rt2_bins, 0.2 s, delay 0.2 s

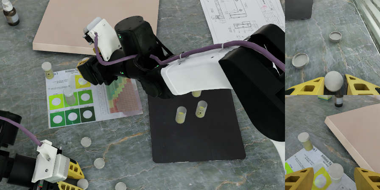R 411 115 69, 50 74 -46, 82 -57 -2, 47. L 136 124 13, -5 -89 -44, -100 5 -1, 22. Camera -112 2 711, 55 -1 -83, 0 -100 1

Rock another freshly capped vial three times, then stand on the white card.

0 116 110 133 127 128 126 125 128 128 136 128 128 128 255
